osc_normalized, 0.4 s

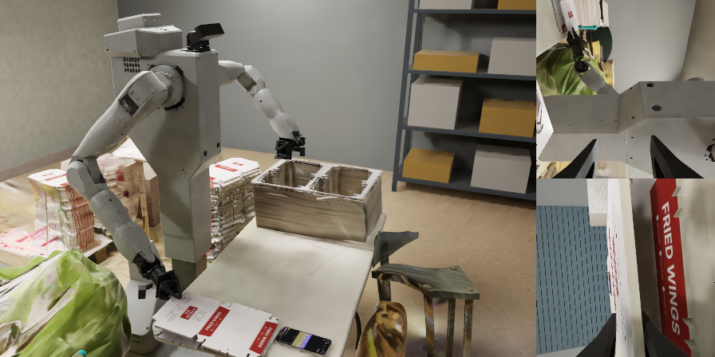R 235 -486 43, 85 -47 -23, -21 9 -97, 17. L 308 313 339, -15 -99 0, 1 0 100, 40. Camera 1015 -1711 997, -33 88 -34, 94 35 0

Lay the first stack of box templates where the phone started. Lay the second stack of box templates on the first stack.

[-0.125, 0.051, -0.015, 0.138, 0.243, -0.007, 0.47, -0.005, 0.000, -0.004, 0.000, -0.002, 0.000, 0.12]
